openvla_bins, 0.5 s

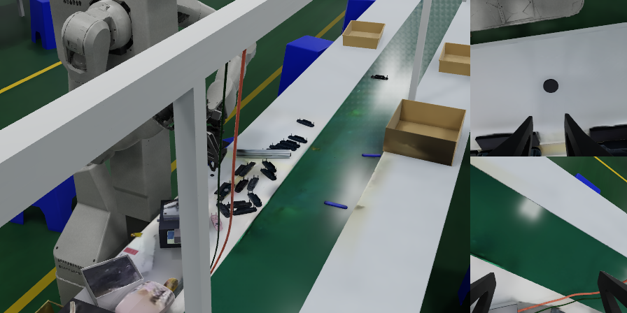R -53 3 1714, 71 70 1, -8 10 -99, 89. L -75 38 2201, 0 87 50, 54 -42 73, 28. Camera 1169, 0 -87 -49

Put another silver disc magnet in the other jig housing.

128 128 128 128 128 128 253 127 133 134 127 128 128 84
